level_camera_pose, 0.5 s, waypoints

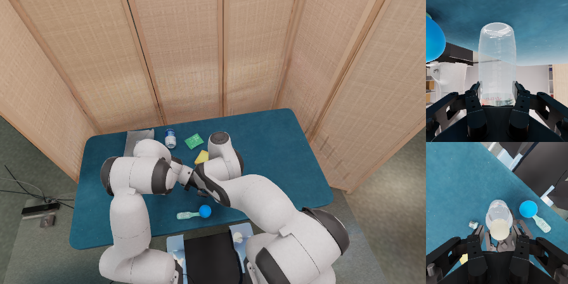R 4 1030 507, -1 100 0, -65 0 -76, 47. L -6 1158 507, 90 30 -33, 34 0 94, 50. Camera 1262, -2 82 57, 100 2 0
R501758377499600500435500424047 L498789377590530467534500594050

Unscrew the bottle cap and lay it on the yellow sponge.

R501757376499600500435499424047 L499790378590529467534501594011
